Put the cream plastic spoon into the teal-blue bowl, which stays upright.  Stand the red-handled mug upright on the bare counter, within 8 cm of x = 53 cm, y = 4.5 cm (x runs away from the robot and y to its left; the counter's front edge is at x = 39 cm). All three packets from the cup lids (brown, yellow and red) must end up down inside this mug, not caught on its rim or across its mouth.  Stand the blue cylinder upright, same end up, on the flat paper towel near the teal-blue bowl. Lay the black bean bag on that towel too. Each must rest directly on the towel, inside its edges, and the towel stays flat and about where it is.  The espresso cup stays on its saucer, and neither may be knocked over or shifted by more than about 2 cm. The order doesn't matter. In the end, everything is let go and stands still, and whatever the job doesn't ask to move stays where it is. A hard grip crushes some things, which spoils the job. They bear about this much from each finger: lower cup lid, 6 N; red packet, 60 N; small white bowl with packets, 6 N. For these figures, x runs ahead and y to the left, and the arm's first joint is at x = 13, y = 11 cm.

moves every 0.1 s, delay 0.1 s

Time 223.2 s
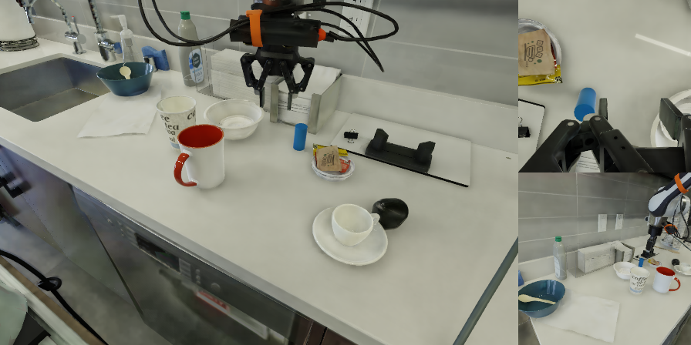C540 R513570389501600503403501523054e425452321

R543529521496503502500
R526521515497502502500
R513514509498501502500
R506508506
R503506504498500502500
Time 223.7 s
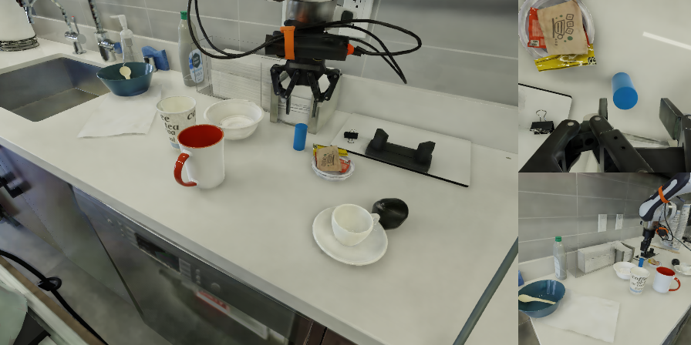C540 R523576394502600501403501526054e433461330

R502507502498500503500
R503508502
R503507501
R502505500
R501502500
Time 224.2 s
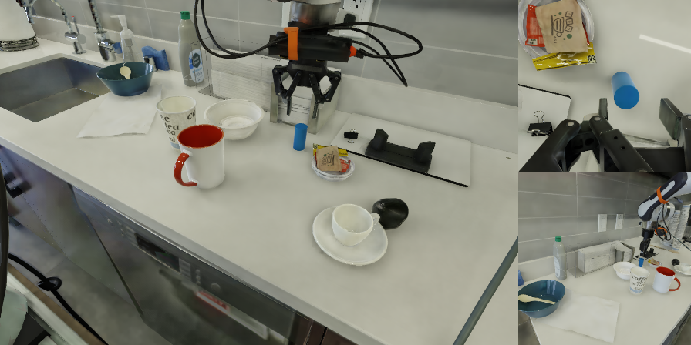C540 R524577395499600500403499526054e434462331

hold
R499498500
R499498499
R498498499
R498499499
R498499499
R498499499
R498499499
R498499499
R499508499
R499517499
R499525499
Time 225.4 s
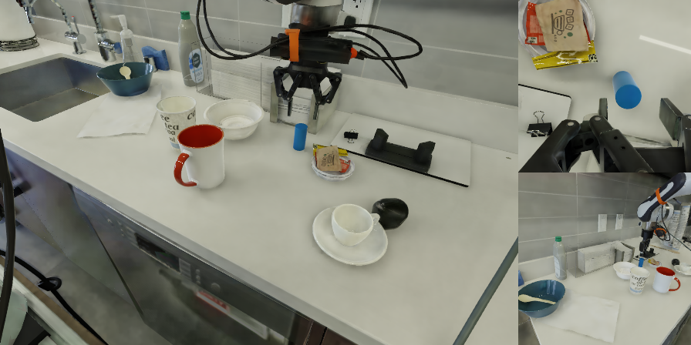C540 R524578395499600499403499526054e435463332

R502530500
R504532501
R506532503502501498500
R506524503502501498500
R506515504502501498500
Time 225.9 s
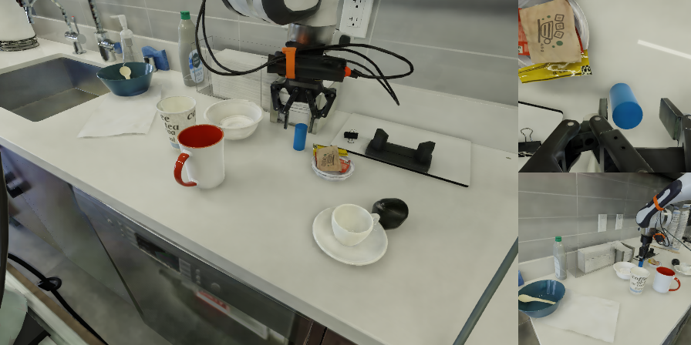C540 R522586394498600498403498526054e436465334

R506509504502500498500
R506505504503500498500
R506504504503500498500
R506504504503500498500
R504505503502500498460
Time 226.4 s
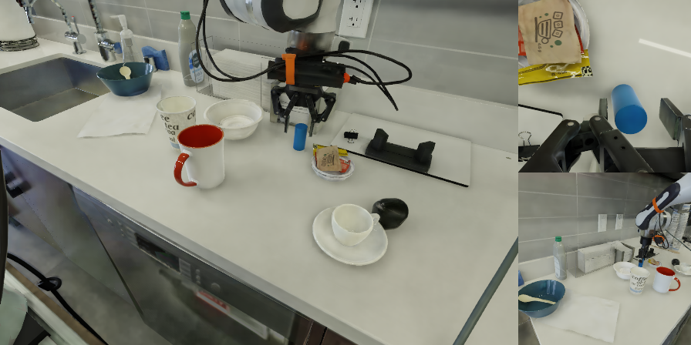C540 R523588394498600498404499526054e437467335

R503505501501500499460
R501504500500499499460
R500502500500499500460
R500500500500500500467
R500500500500500500470
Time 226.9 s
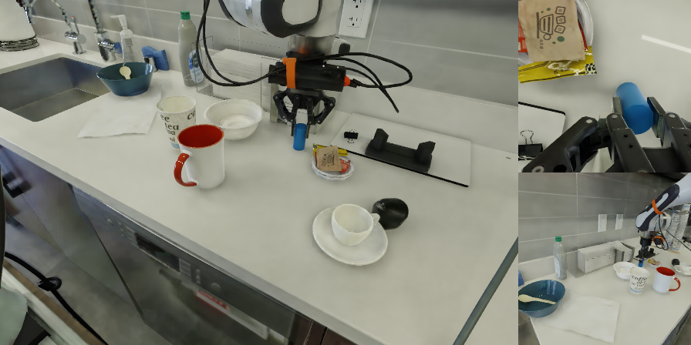C540 R524589395500600500404500526030e437467335

R500489500500500500470
R500478501500500500470
R500467501
R499458500
R497464498
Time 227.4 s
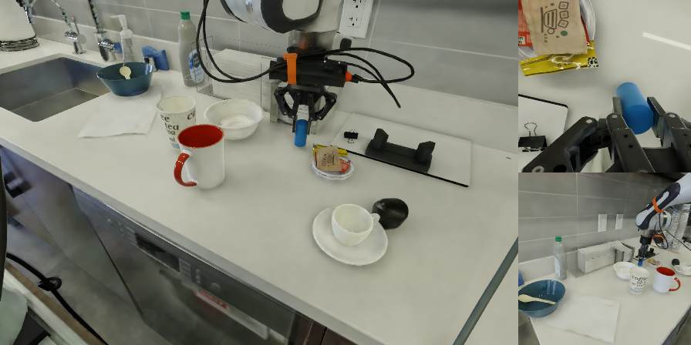C540 R525586396501600501404500526030e437466334

R497474495
R497484493497500501490
R497491492496500501490
R497493492496500501490
R497493492496500501490
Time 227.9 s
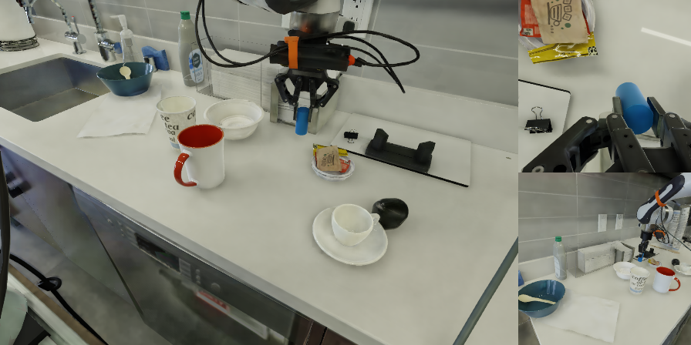C540 R525580397500600503403500526030e436464332

R498493494497500501490
R499493497
R499495499
R499498501
hold
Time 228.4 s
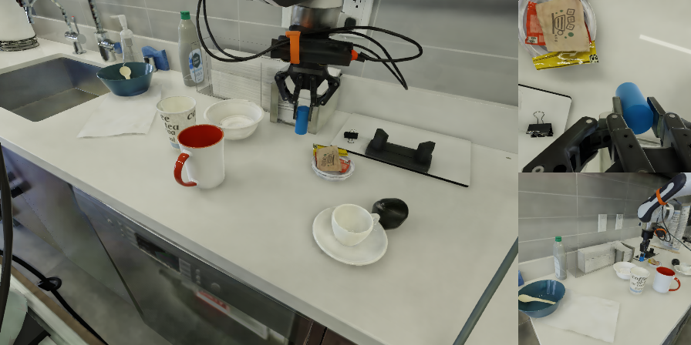C540 R524578395499600500403499525030e435463332

hold
hold
R501502500
R501502499
R501502499
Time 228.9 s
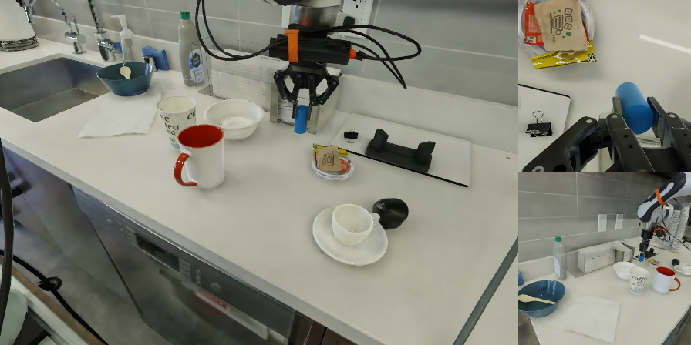C540 R524578395499600500403499526030e434463332

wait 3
R488496505
R476489510500499500490
R457479517500498500490
R442469521500497500490
R432463522501496500490
R428460521501496500490
R426464519501496501490
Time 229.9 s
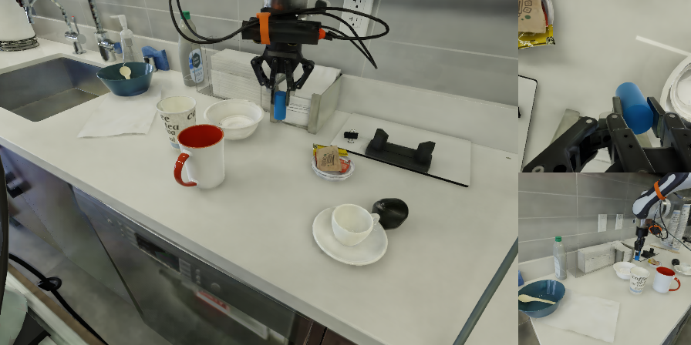C540 R509571404500600498403501523030e428458330

R426468518501496501490
R426477518501496501490
R426485518501496500490
R426494519501496500490
R427501519501496500490
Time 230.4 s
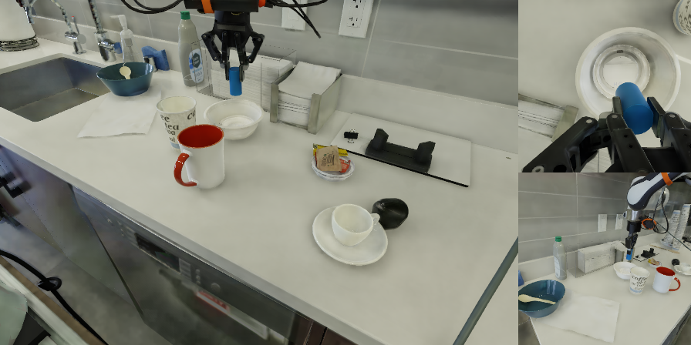C540 R482562414500600498402500518030e418452325

R429507521502496500490
R431512522502496499490
R433514524503496499490
R433515525503496499490
R434515526503496499490
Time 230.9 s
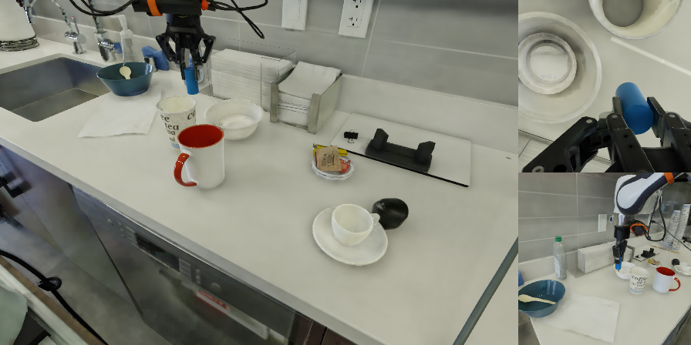C540 R452567424499600497401499512030e411450325

R435515527503496499490
R436517529503497499490
R436519530503497499490
R436520531502496499490
R436520533502496499490
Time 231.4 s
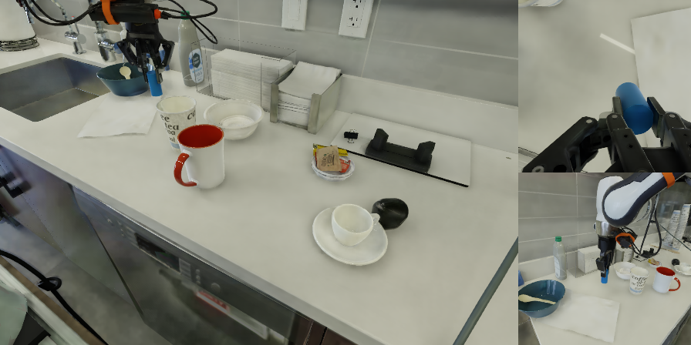C540 R425573432499600498400500507030e405452330

R437519536502496499490
R437518538503496500490
R439519537503497500490
R442520536503497500490
R461524529502498500490
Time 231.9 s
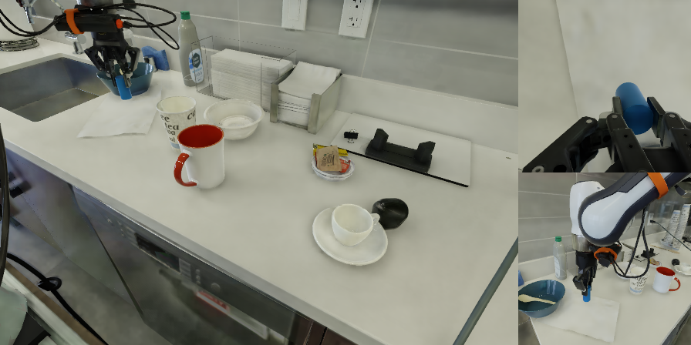C540 R403578440500600498400500503030e401456336

R478527522
R493526516
R500524513
R501515511
R501507511503499500490
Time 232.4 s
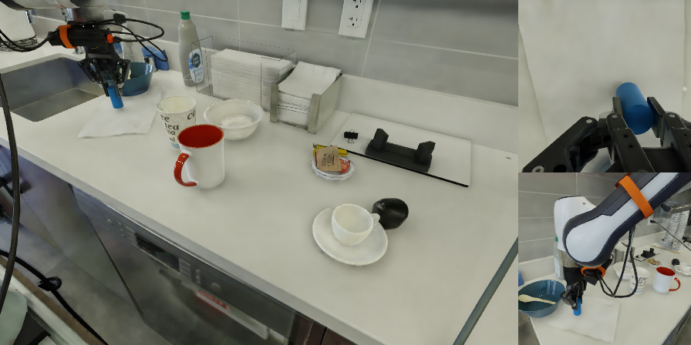C540 R395587444500600497400500501030e398461343

R501502510503499500490
R501499510503500500490
R501499509503500501490
R500500508
R500501506502500501530
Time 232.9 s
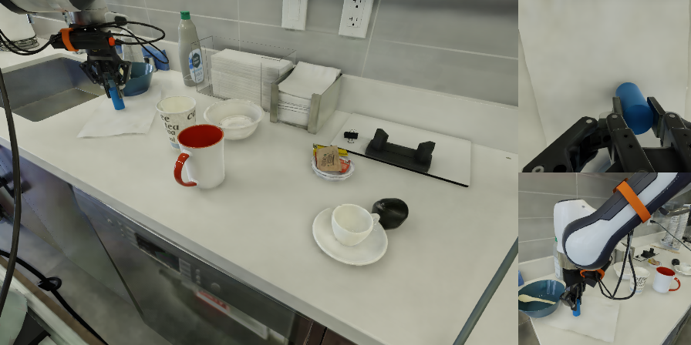C540 R395588445500600498400500501030e398462344

R500501504501500501530
R499501503501499500530
R498501502500499500523
R498501500500499500514
R499500500500500500506
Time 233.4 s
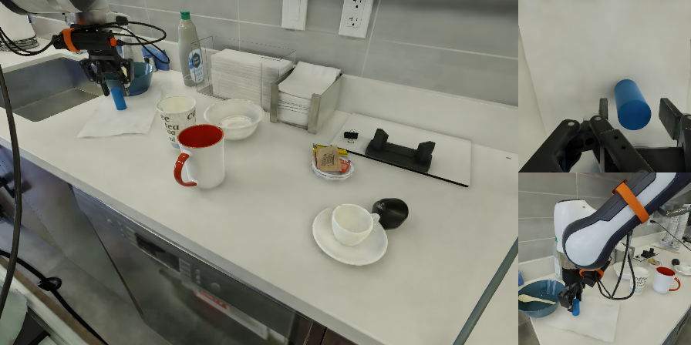C540 R395589447500600500400500501059e398462344

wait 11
R500484499500499500500
R500468499499499501500
R511453493497495502500
R522444484495491503500
R542452473493488504494
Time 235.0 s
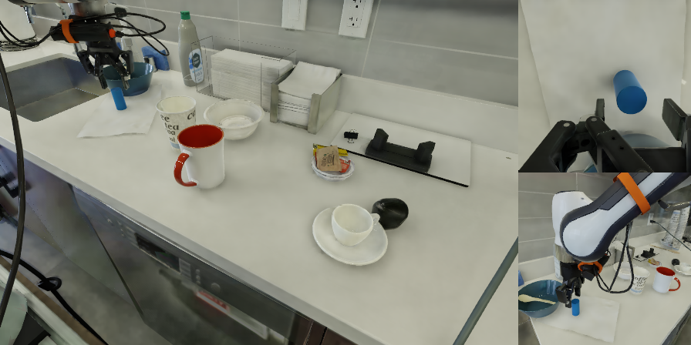C540 R396582448500600500400500499059e399460342

R555465465492486505494
R562478461492486506492
R562486458492485507500
R561488457492485508500
R559487457492485508500
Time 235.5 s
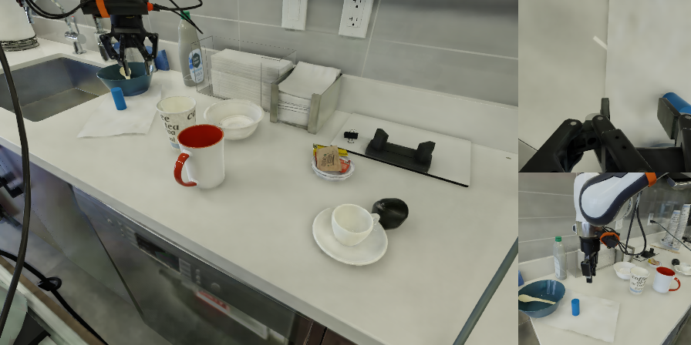C540 R420571439499600492401497485051e406456336

R557485458493485508495
R557484459493485509495
R557483461494486509494
R558482463494486509500
R558482465494485508500
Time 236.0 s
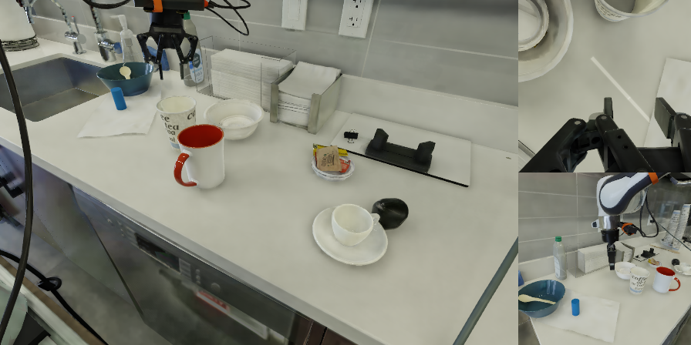C540 R449567424495598482406489468044e414455332

R558483466493485508500
R560484467493485507494
R562486468493485507494
R564488470493484507493
R565489471493484507500
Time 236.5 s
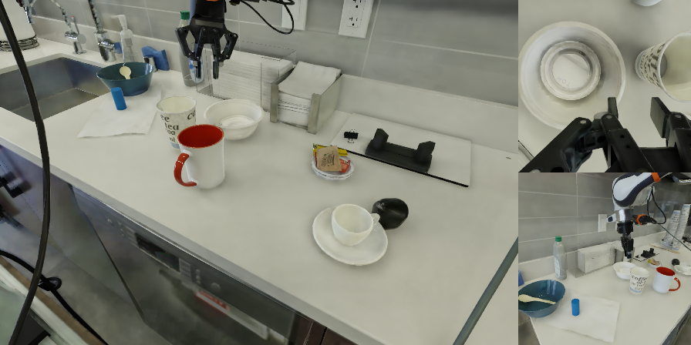C540 R474561410492596474413481455038e421456331

R565490472493484507495
R566490472493485507500
R566490473493485507495
R566490473493485507500
R566496474492484508500
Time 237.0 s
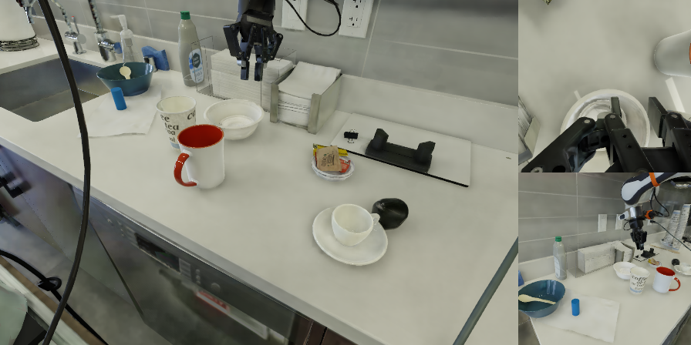C540 R498558399492594466421474444032e430461333

R567501474492484508500
R566513476493485508490
R565522477493485507490
R561532478493485507492
R558539480493485508500
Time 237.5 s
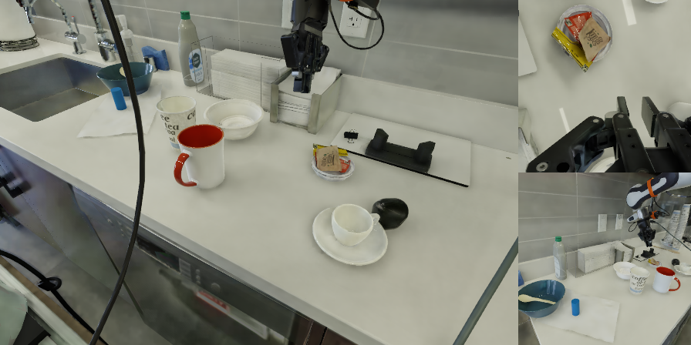C540 R523560386494590457433465435021e442472337

R549538484494486507500
R543536487494487507500
R527522494496490505500
R514509501497493504500
R504499505499495503500
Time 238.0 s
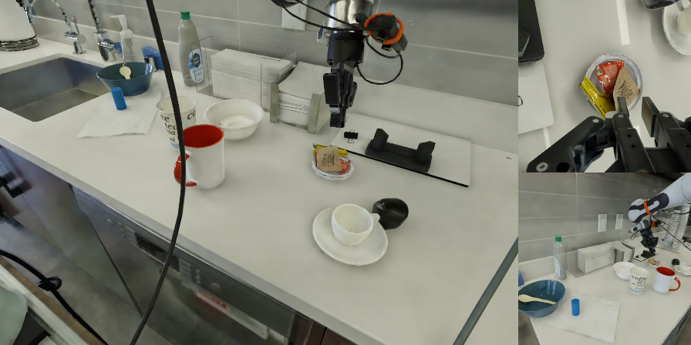C540 R541576378495587450444457430021e452488340

R499493506499496503500
R498493504499497503500
R497495503499497503500
R497498503499498502500
R497501502
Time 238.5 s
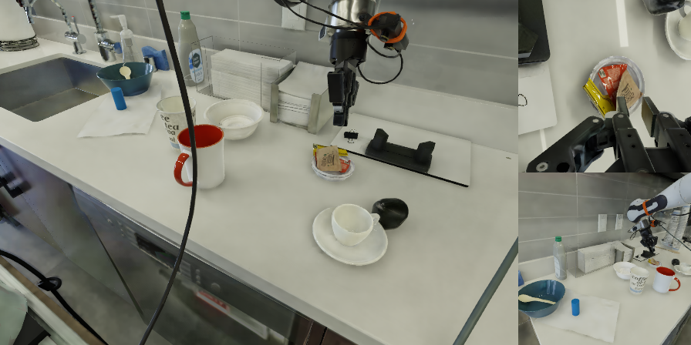C540 R541574380495586450446455428021e453491341

R498501501
hold
hold
hold
hold
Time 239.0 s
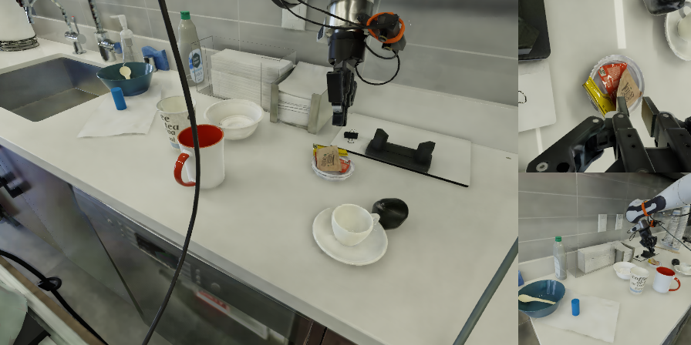C540 R541574380496586449447454428021e453492342

hold
hold
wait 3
R499508498
R499517497
R498523496
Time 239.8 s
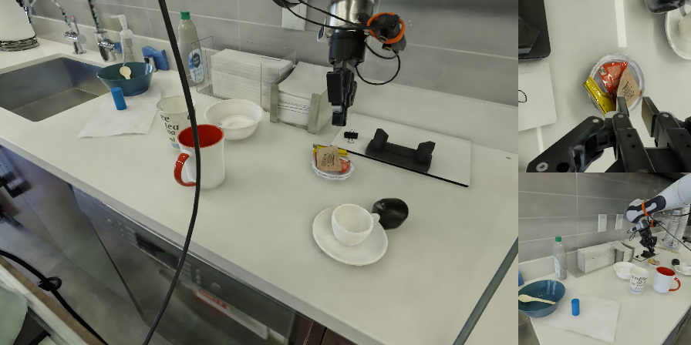C540 R541574380495586449447454428021e453492342

R499528495
R501527495
R502525494
R502519494
R502516494
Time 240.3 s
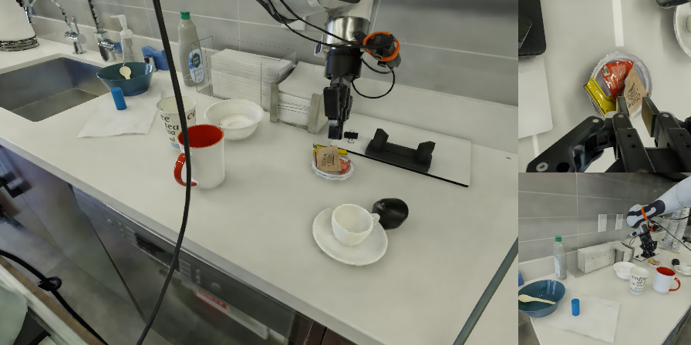C540 R540582377494585448448453429021e454493342

R502513495502501498500
R501512495502501498500
R501511496502501498500
R501511496502501498500
R500510496502501498500
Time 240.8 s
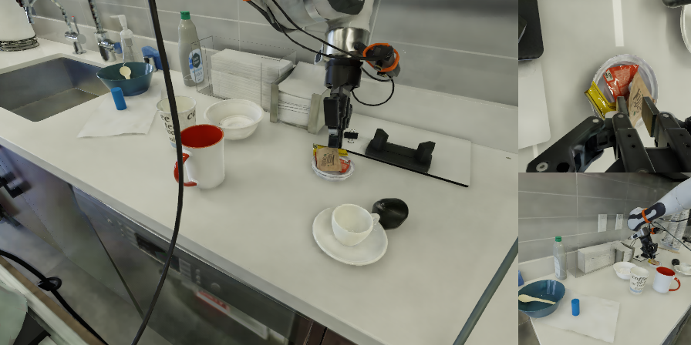C540 R540586376494585448449453429021e454493342

R500510495502501498500
R500508496502501498500
R500505497502501498500
R500503499502501498500
R500502500502501498500
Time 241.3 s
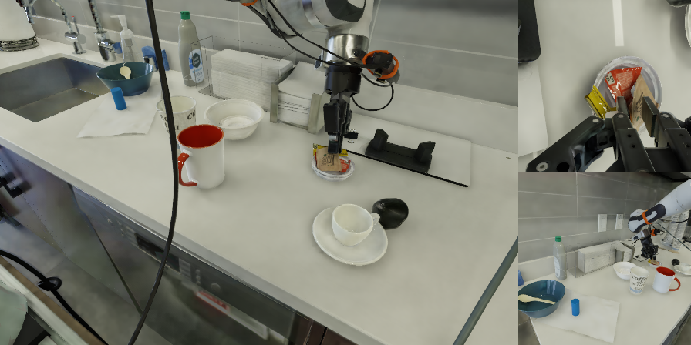C540 R540588375494585448449453428021e454492341

R499501499502501498500
R498500499
R498500499
R498500500
hold
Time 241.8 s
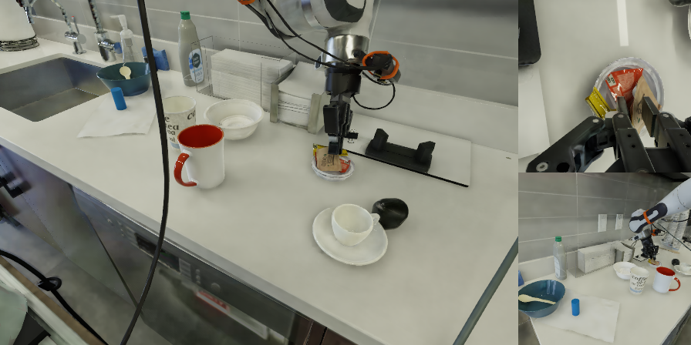C540 R540588374494586450447455428021e453490341

hold
hold
R502500500
R503500499
R502500500
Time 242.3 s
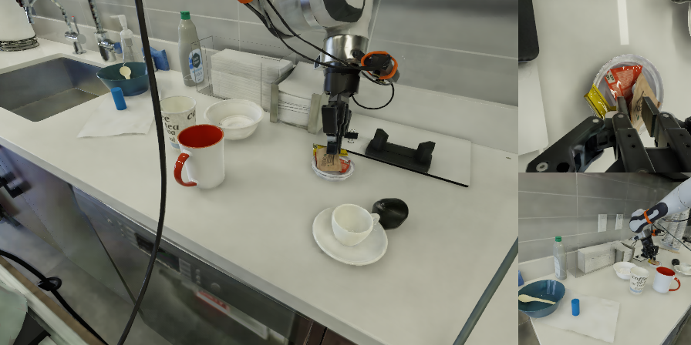C540 R540588375494587450447455428021e453490340

hold
hold
hold
R501500500500500500479
R501501500500500500479
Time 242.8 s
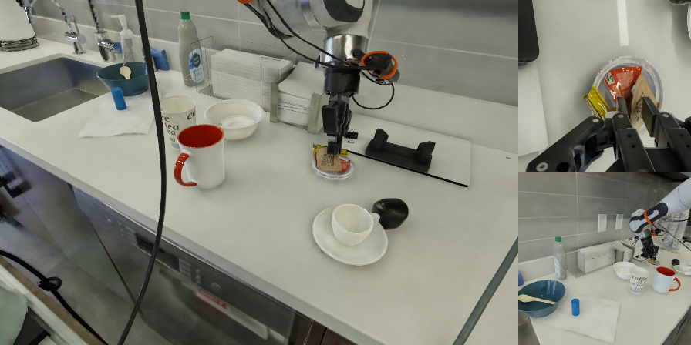C540 R540588374495586450447455428019e453490340

R501500500500500500481
R501500501500500500491
R501501501500500500492
R501501501500500500492
R501493501500500500493
R501484500
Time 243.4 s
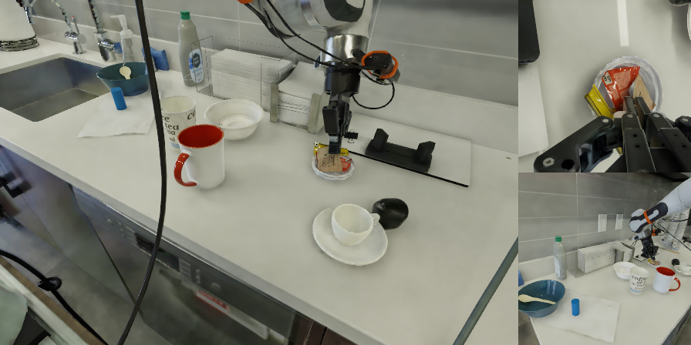C540 R540588374495587450447455428007e453489340

R500477500
R499470498
R496466497
R495465496
R495473496498500502493
